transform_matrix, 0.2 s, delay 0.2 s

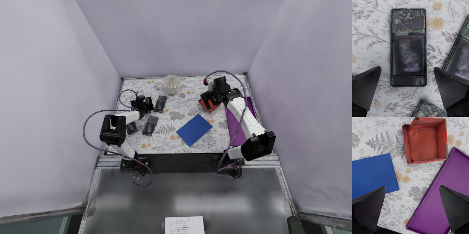R 329 -225 219, 60 16 -78, 45 -88 17, 93. L 427 268 51, 78 16 -61, 19 -98 -1, 93. Camera -179 -20 952, 49 4 -87, -3 -100 -6
right matrix: 0.660 0.453 0.599 0.329 0.457 -0.875 0.159 -0.225 0.597 0.169 -0.785 0.219; gripper: 0.093
left matrix: 0.599 0.195 0.777 0.427 0.109 -0.981 0.161 0.268 0.793 -0.012 -0.609 0.051; gripper: 0.093

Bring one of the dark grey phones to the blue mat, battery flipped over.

left matrix: 0.589 0.193 0.785 0.428 0.108 -0.981 0.160 0.267 0.801 -0.009 -0.598 0.025
